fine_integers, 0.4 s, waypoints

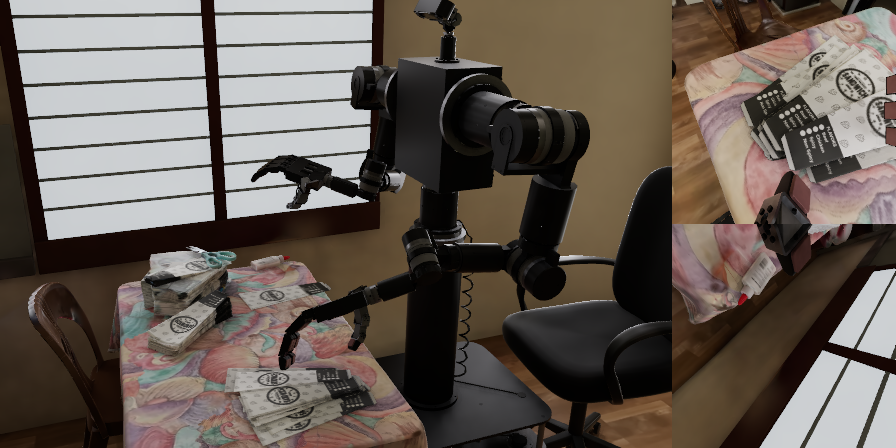R 353 -473 239, 93 1 -38, 1 -100 0, 117, tips -37 84 168, 68 210 227, 65 238 202, 65 258 170. L 440 320 80, 1 -60 -80, -86 -41 30, 117, tips -33 -92 163, 53 -217 211, 48 -243 186, 46 -260 153. Camera 947 1677 957, -32 -88 -34, -94 34 0
35257,-47258,23864,-26011,-40,-17500,11700,-3704,8433,16753,6789,21012,22669,6525,23818,20220,6537,25752,16994,44031,32041,7998,22197,-12609,4314,11696,-3301,-9193,16326,5300,-21651,21064,4805,-24319,18554,4559,-26046,15278

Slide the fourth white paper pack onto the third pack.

35256,-47258,23862,-26012,-41,-17499,11700,-3726,8453,16694,6781,21011,22669,6485,23810,20216,6478,25739,16988,43437,30911,6220,22473,-14071,3500,11686,-3216,-9222,16339,5324,-21656,21065,4825,-24328,18558,4577,-26054,15281
